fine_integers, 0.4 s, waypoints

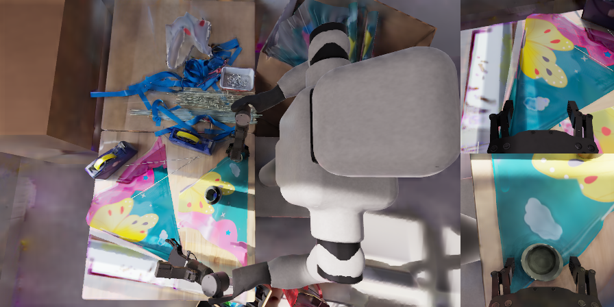R 192 -69 29, 6 53 -85, 99 -13 0, 72. L 468 333 195, 80 -21 -57, -26 -97 -1, 72. Camera 226 105 1126, 0 -17 -99, -100 -2 0
19232,-6850,2933,-20362,-17896,-5811,7240,46782,33271,19536,26612,-3560,13972,7240

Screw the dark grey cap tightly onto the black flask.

19227,-6650,2533,-20333,-17890,-5863,7240,46782,33271,19536,26612,-3560,13972,7240
